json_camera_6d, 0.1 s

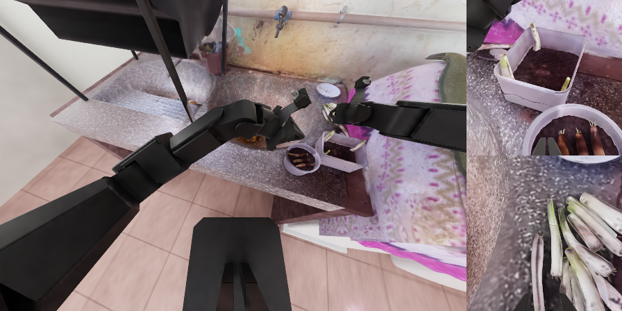R 394 -163 509, 5 -32 95, 100 5 -4, 18. L 182 -52 358, 93 20 32, -2 87 -50, 1. Base. Camera 398, 0 -50 -87
{"right": {"position": [0.394, -0.163, 0.509], "rotation": [0.037, -0.947, -0.320, 0.998, 0.050, -0.035], "gripper": 0.018}, "left": {"position": [0.182, -0.052, 0.358], "rotation": [0.379, -0.454, -0.806, -0.019, 0.867, -0.497], "gripper": 0.001}, "base": [0.000, 0.000, 0.000]}

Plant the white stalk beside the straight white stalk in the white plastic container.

{"right": {"position": [0.390, -0.158, 0.513], "rotation": [0.026, -0.948, -0.317, 0.999, 0.036, -0.025], "gripper": 0.019}, "left": {"position": [0.182, -0.052, 0.357], "rotation": [0.380, -0.454, -0.806, -0.019, 0.868, -0.497], "gripper": 0.003}, "base": [0.000, 0.000, 0.000]}
